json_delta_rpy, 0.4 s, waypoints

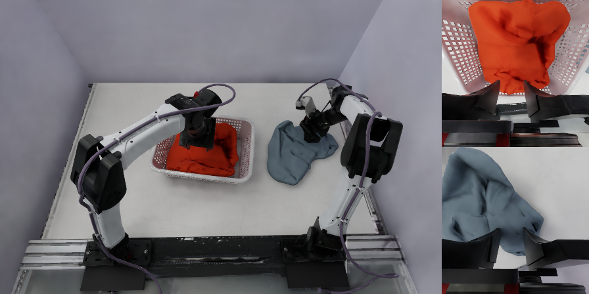R 418 -365 49, 25 42 -87, 83 -55 -3, 49. L 315 60 141, 36 -4 -93, -12 -99 -1, 57. Camera -124 5 858, 52 -3 -85, -2 -100 2

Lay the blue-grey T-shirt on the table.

{"right": {"position": {"x": 3.1, "y": -6.8, "z": -8.0}, "rotation": {"roll": -0.6, "pitch": -1.1, "yaw": 0.5}, "grip": 0.45}, "left": {"rotation": {"roll": 0.1, "pitch": 0.0, "yaw": 0.0}, "grip": 0.64}}
